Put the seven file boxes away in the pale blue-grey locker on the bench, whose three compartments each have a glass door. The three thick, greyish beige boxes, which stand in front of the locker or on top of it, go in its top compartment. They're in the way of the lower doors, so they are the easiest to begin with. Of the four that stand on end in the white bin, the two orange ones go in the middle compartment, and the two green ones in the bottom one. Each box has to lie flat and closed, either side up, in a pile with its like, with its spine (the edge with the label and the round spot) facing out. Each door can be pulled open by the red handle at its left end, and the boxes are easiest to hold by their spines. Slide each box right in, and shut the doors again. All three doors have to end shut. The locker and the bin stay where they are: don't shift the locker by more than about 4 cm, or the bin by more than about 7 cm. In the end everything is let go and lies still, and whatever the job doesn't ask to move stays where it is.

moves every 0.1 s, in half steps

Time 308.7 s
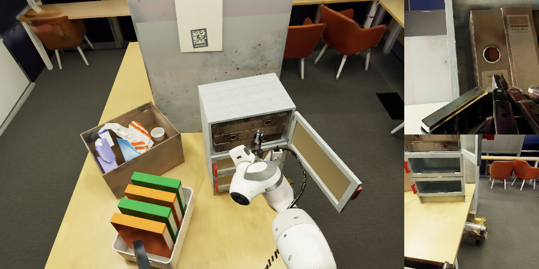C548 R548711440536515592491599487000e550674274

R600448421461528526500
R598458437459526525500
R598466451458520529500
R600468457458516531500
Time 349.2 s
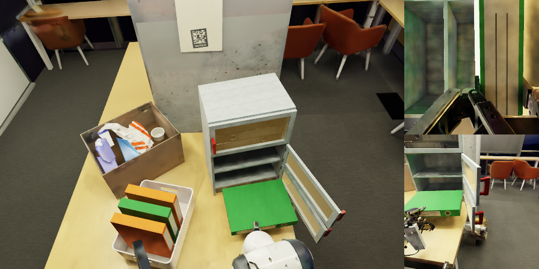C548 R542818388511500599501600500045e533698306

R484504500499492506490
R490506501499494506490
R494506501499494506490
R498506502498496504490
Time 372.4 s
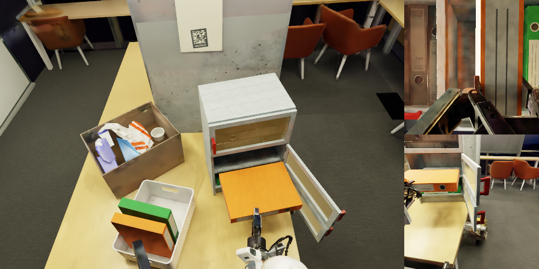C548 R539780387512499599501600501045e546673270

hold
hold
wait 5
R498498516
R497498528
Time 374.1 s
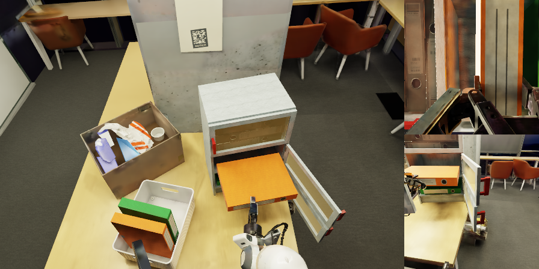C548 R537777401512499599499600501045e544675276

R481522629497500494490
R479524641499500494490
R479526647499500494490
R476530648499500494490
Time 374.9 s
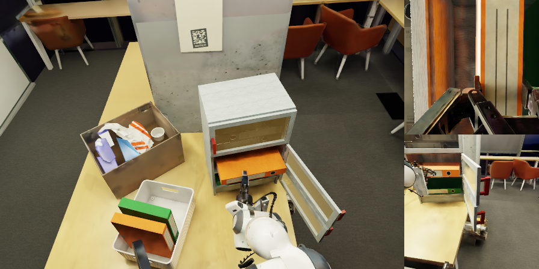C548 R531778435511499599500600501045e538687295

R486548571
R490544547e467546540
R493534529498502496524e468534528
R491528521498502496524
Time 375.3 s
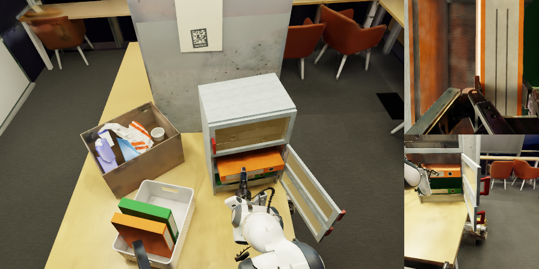C548 R531781441511500599501600500049e537691300

R488522513500502498524
R489524507500502500517
R494530481498502500508
R499534460
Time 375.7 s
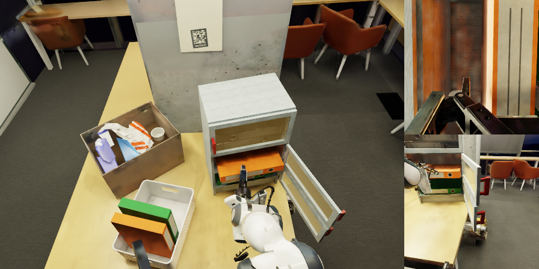C548 R531780441511499599502600501069e536691300

R504534434
R506528412e480474463
R524522418498508502500e482474464
R540518430498514502500
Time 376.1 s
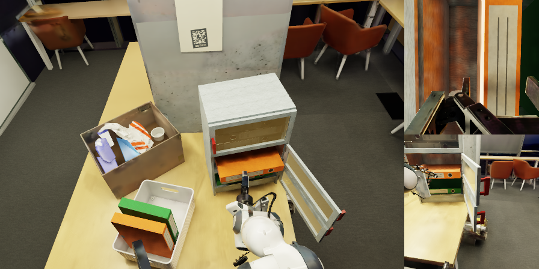C548 R533781434512499599502600500069e535689297

R552516456498520502460
R557516475500524502460
R548518490498520500460
R536522498498518498462
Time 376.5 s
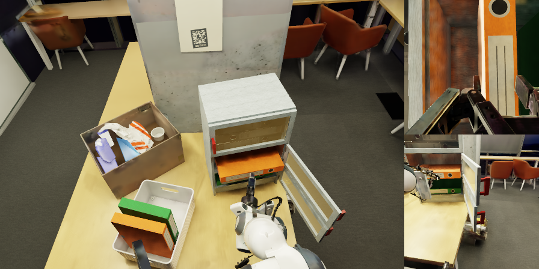C548 R541781431521500598499600500042e536687295

R519522512498512498471
R507522527498508496481
R496526548496506496491
R492534566495506495500
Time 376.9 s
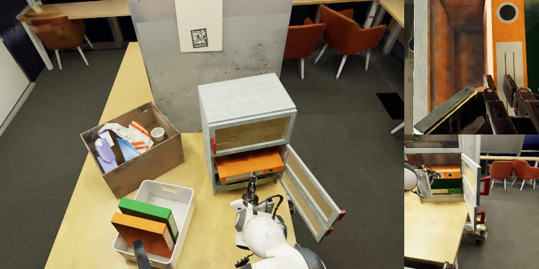C548 R543778434523498597498600502018e536688296

R489542579495506495500
R486546587495504495500
R484548585495504495500
R484550581494504497500
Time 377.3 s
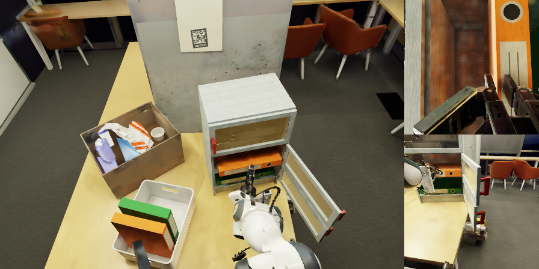C548 R542777445524498597499600502018e535692300

R484552567494504497500
R486552553494502497500
R488550537492502497500
R489550525492502497500e475540527
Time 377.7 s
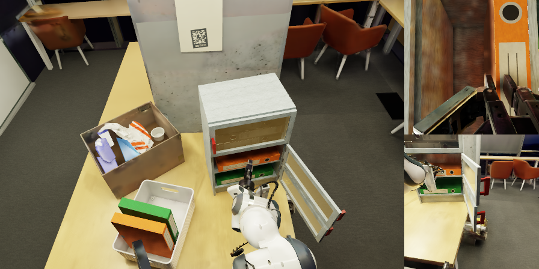C548 R541778451524498597499600502018e534697304

R490548517492502497500e475534521
R489546511494504497500
R487546507494502497500
R487546507494502497500
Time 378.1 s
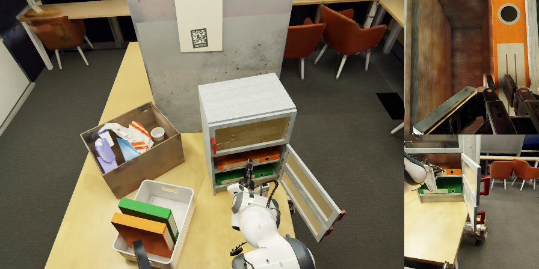C548 R541778452525499597499600502018e533698305

R487544505494502497500
R489538505
R492526503
R496514504
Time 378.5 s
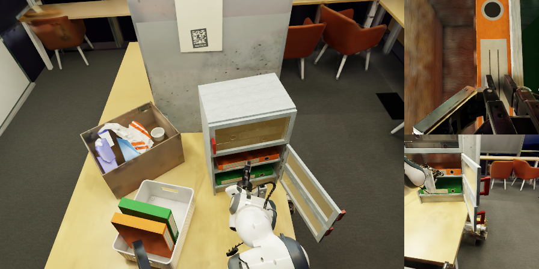C548 R539783453525500597500600500018e531700307

hold
hold
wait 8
R508502467
R514502435
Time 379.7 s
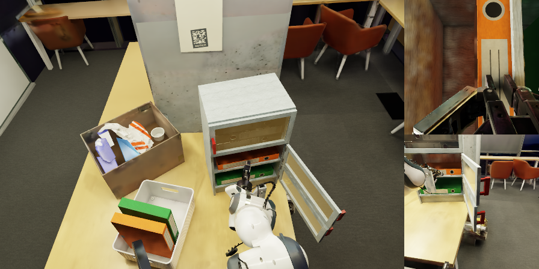C548 R539784453525500597500600500018e530700306

R503500386485506504540
R493494342473510509540
R460472324454514515540
R435452317439516521534
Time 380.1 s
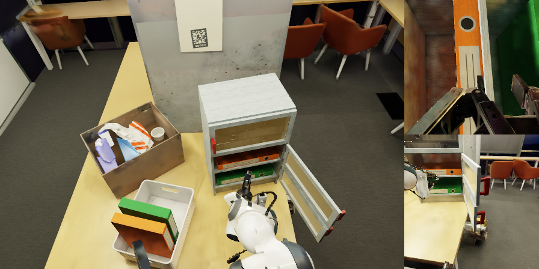C548 R538789437531519593495598482044e532692298

R419440329432512526525
R418440343432508528516
R428452363438502529507
R436468378442500529500
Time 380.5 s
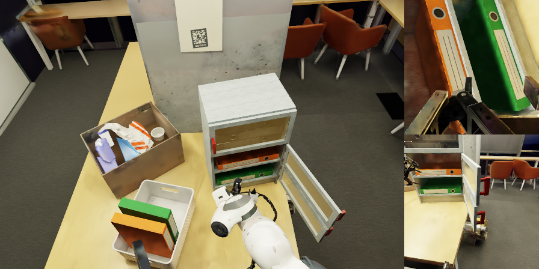C548 R525783420530551580480586453064e537680284

R444484391446496528500
R447494399450494528500
R451500406454492529500
R454502410458490529500
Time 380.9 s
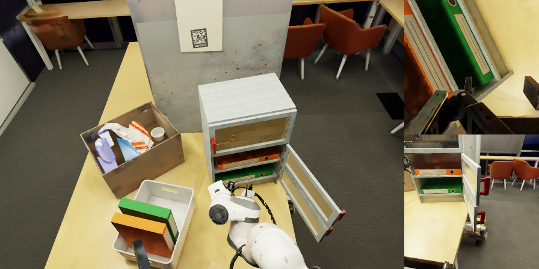C548 R512780409515577563467564430064e541676277

R458506412462488530500
R460508415464488532500
R460510415466486532500
R458512416468484534500
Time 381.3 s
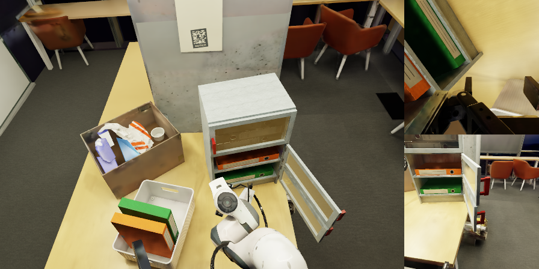C548 R504780402496587549461544419064e543674274

R454514416472484535500
R452516416475482537500
R448520413477480540500
R446520411479480542500
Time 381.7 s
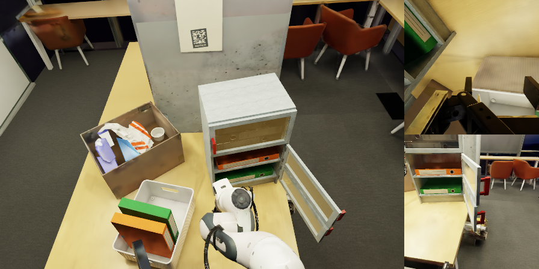C548 R496782396473588540459527413064e543674272

R438522410480478546500
R432520409484476552500
R420520410489474559500
R412518411494472566500
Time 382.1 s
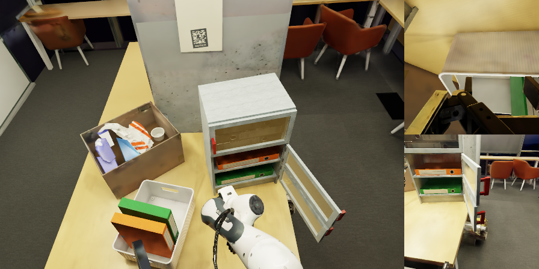C548 R486786387447579532462511408064e542674273

R393526417501474573500
R376532423507476577500
R364542444508480567500
R355548463510484556500
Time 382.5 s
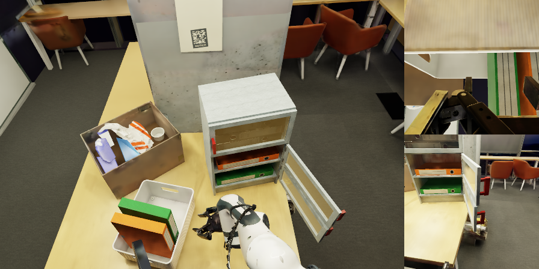C548 R470791379421554528467501405064e541676278

R367542484506488535500
R379532500504492521500
R405518507503492512500
R421508507503494508500
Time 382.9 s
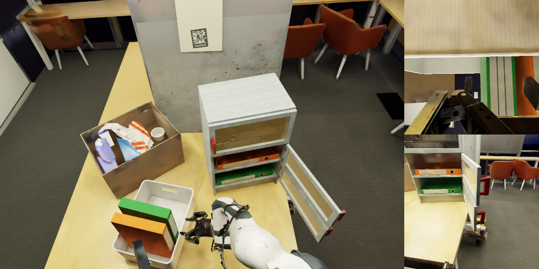C548 R457798379415546527469500405064e537682288

R446500500501496506500
R464496494502496504500
R475494487
R482492484
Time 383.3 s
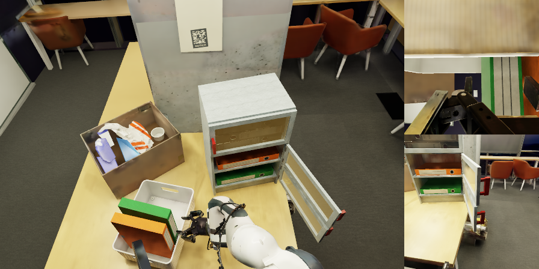C548 R452799381415544527470500405064e535684291

R482492482
R482492482
R484492482
R490492485
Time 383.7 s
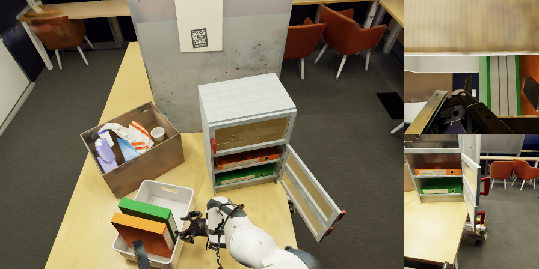C548 R451799380414544526471500404064e535684290

R495492489
R501492492
R503492494
R503494494
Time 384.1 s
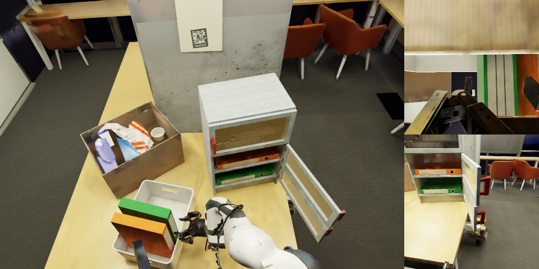C548 R449799380414544526471500404064e535684290

R505494495
R504496496
R506496497
R504498498
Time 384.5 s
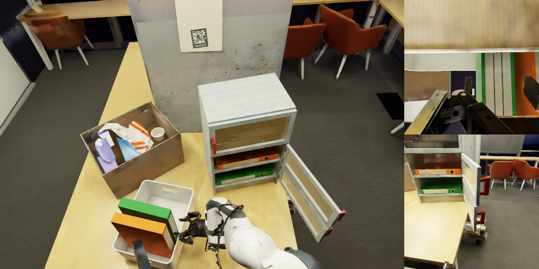C548 R450798379414543526472500404064e535684290

R504500500
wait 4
R491500505
R481500508
R469500510
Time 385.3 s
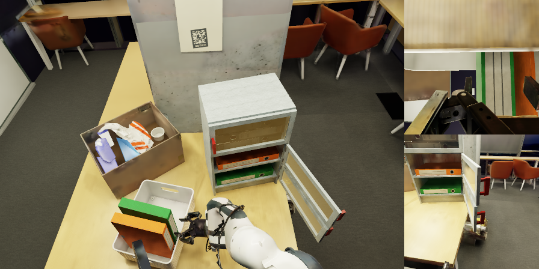C548 R450798379413543526472500404064e535684289

R458500515
R444504514
R436510515
R448516514
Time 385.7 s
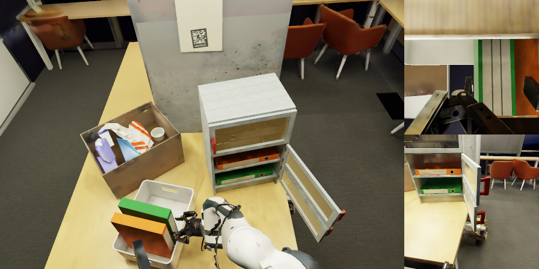C548 R444795379412541525472500404064e534684290

R462520514496502496500
R478520516496502496494
R486520514496504496494
R488518515496504496460
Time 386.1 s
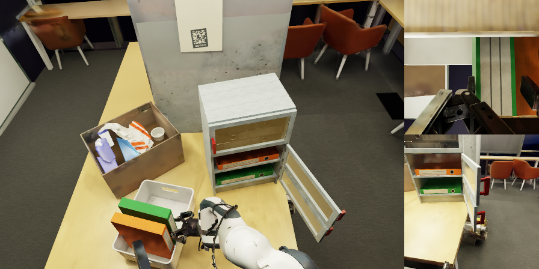C548 R442796379412541525473500404057e532685290

R486518514497504494460
R487514511496502496460
R487510507498502498460
R494510503498500498460
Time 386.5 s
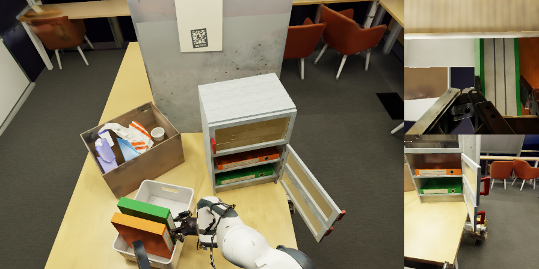C548 R441797381413542526471500404045e532686291

R498510500498500498460
R500510498
R502510498
R502510496
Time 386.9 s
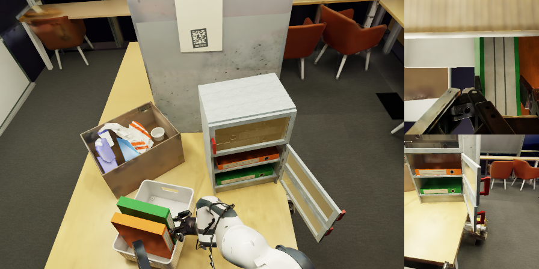C548 R440797381413543526471500404045e531686291

R502510496
R502510496
R502510496
R502510496
R502510496
R502510496
R505490495
R509470493
R509428493
R511386491
R511332491
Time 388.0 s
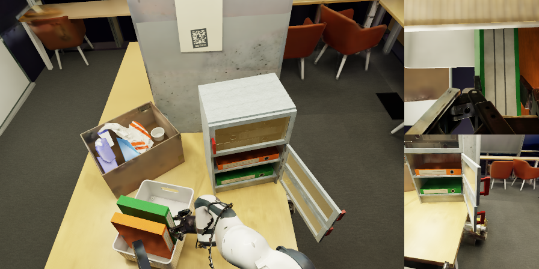C548 R440793382415545526471499404045e532684289

R507290489
R508266485504498504490
R510260481504498504490
R532272486502494502490
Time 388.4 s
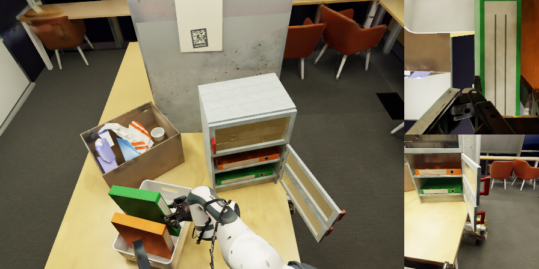C548 R439765384414545526471499404045e536677277

R551286496500490502490
R591318515496486496490
R623344529493480493490
R655380534490482481490
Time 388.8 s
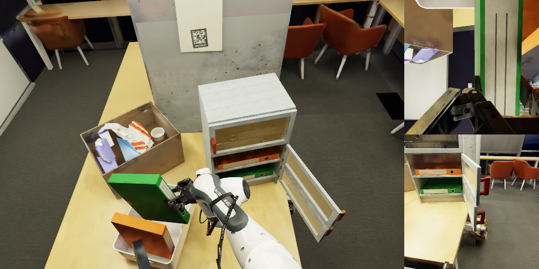C548 R451740388416549521476500403045e542673269

R673408537489486471490
R676446527488494452490
R671474516487500440490
R653510502490508432490
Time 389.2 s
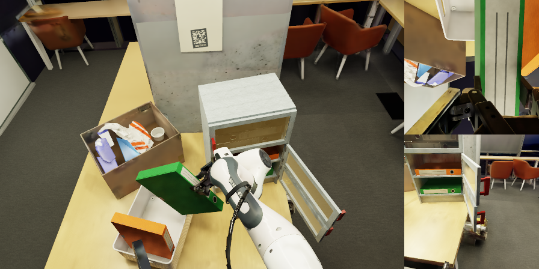C548 R477736397431570518477502403045e546672269

R636536492492514429490
R621562482495518427490
R613578479501524426490
R604590476509526427490
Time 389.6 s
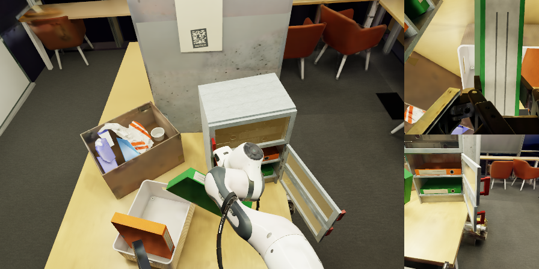C548 R495747399466591522470511405045e546672269

R597598467513528427490
R592602456520528430490
R592604451526528431490
R589600446536524438490
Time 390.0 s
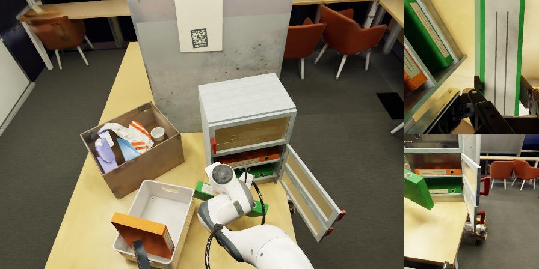C548 R505766397505594534466534412045e545672268

R585596442539520444490
R580586439544514453490
R578578439545510459490
R573570442548504465490
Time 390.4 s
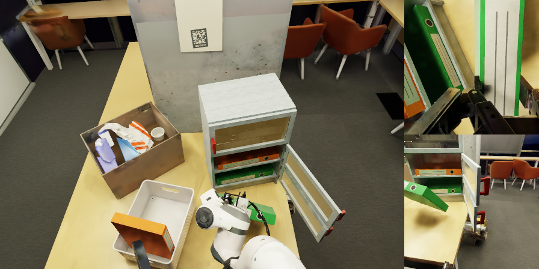C548 R512783391530580553474560424045e544672268

R573562446552500470490
R572558452557496475490
R573552458561494477490
R578544473571488480490
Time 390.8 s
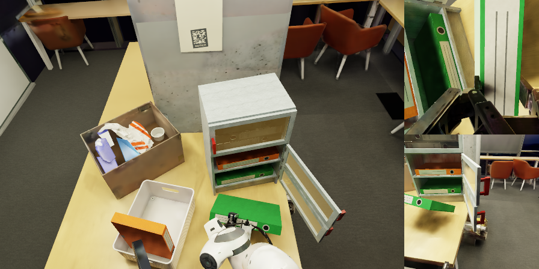C548 R519797383534560572485579441045e542674272

R578536485579484483490
R576528505582476488490
R572522519584472492490
R564510534575470495490
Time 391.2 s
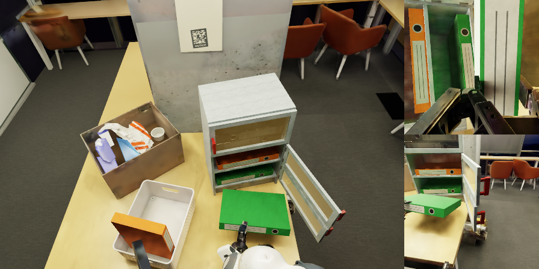C548 R529808382527529592496596471045e538679283

R561502545565470496490e493572614
R551490546551476496490e501562591
R545478544543482497490
R534464534530490498490
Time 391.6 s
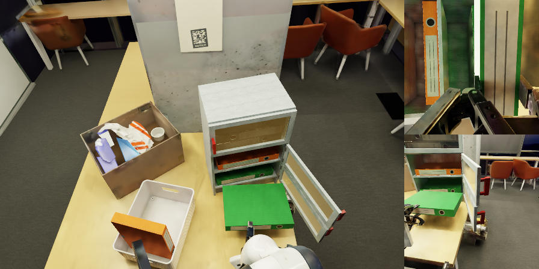C548 R535814386515510598500599490045e535689297

R521454527524496499490
R514446520520498500490
R512442516518500500490
R513440512518500498490
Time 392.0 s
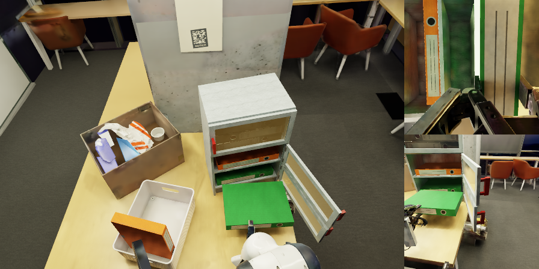C548 R536815388514507599499600493045e535692300

R515442510516500498490
R513450506514500498490
R514460502510500499490
R510472497
